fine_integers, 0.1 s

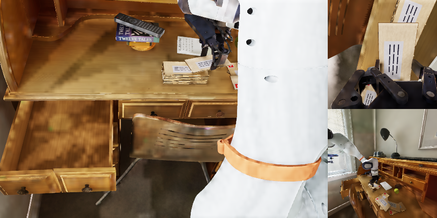R 581 -229 86, 0 0 -100, 100 8 0, 69. Camera -70 233 713, 58 -29 -76, -32 -94 11
58124,-22947,8573,-21300,-23074,48,6888

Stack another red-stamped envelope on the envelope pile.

59086,-19985,8361,-22861,-21526,47,4039
